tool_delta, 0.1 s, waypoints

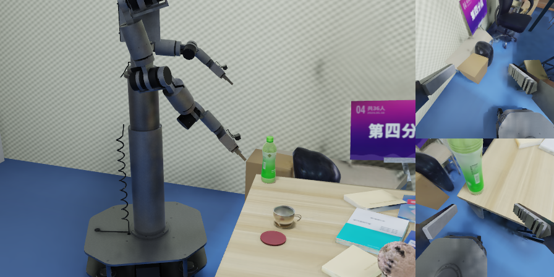R 145 763 1889, 64 76 11, 17 0 -99, 78. L 122 600 2582, 72 68 10, 15 -1 -99, 78. Base. Camera 916, 0 34 94, 100 0 0

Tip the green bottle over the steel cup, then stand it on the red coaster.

R499501500500500501500 L500500500 B509502510
